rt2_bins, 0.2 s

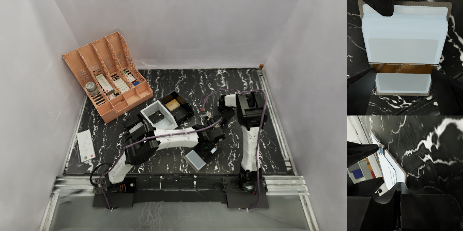R 227 -162 12, -50 71 -51, 31 -40 -86, 0. L 150 -114 26, 20 -22 -95, -74 -67 0, 85. Camera -182 10 962, 51 1 -86, 0 -100 -2

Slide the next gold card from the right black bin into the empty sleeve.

0 128 128 128 128 128 128 255 128 128 128 128 128 128 34
